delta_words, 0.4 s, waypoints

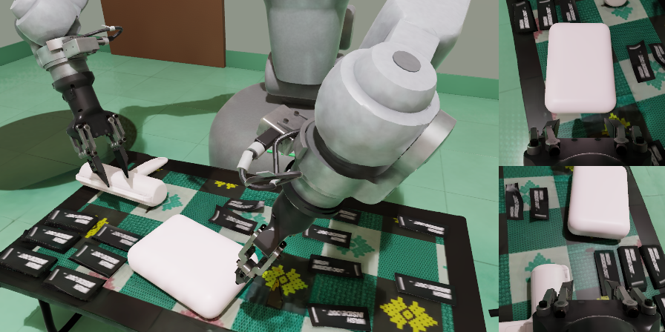R -247 395 572, 33 88 -35, -51 -14 -85, 43. L 5 398 361, -34 91 24, 57 0 82, 63. Camera 490, 0 55 84, 100 0 0

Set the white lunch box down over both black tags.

R right 43 near 57 tipnear 3 cw 4 tipleft 6 close 1 L right 0 tipaway 0 open 1
